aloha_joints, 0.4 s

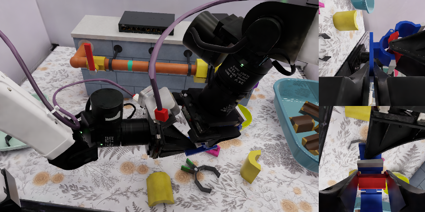R joints 53 84 78 -69 -12 -63, 172 -67 183, -1 33 -94, 89 44 15, 49. L joints -50 89 21 60 23 -79, 170 -46 145, 30 -94 -13, -9 -16 98, 6. Camera -113 2 519, 72 5 -69, 11 -99 4
[-0.871, 1.558, 0.364, 1.052, 0.393, -1.380, 0.06, 0.926, 1.458, 1.365, -1.198, -0.213, -1.096, 0.52]

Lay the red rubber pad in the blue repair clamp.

[-0.871, 1.558, 0.364, 1.051, 0.392, -1.379, 0.00, 0.926, 1.457, 1.315, -1.157, -0.212, -1.101, 0.07]
